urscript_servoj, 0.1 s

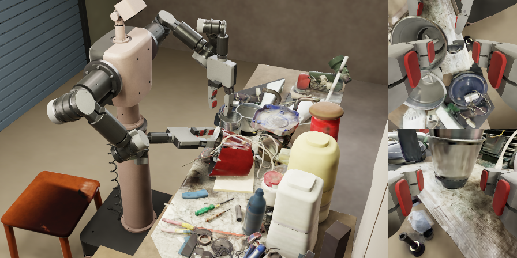R joints -62 109 -22 -45 121 -41 -64, 381 189 39, 64 71 -30, 75 -67 2, 106. L joints -148 -93 140 -102 -59 131 32, 360 257 154, 0 0 -100, -91 42 0, 75. Camera 883 -1532 1310, -29 77 -56, 94 35 0
servoj([-1.0768, 1.9026, -0.3858, -0.7814, 2.1051, -0.7235, -1.1233]) # right
rq_move(0) # right
servoj([-2.5853, -1.6174, 2.4451, -1.7885, -1.0240, 2.2936, 0.5588]) # left
rq_move(75) # left

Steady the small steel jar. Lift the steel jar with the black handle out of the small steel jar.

servoj([-1.0600, 1.9342, -0.3771, -0.7181, 2.1102, -0.6703, -1.1054]) # right
servoj([-2.5520, -1.6047, 2.4624, -1.8031, -1.0002, 2.2762, 0.5699]) # left
rq_move(58) # left
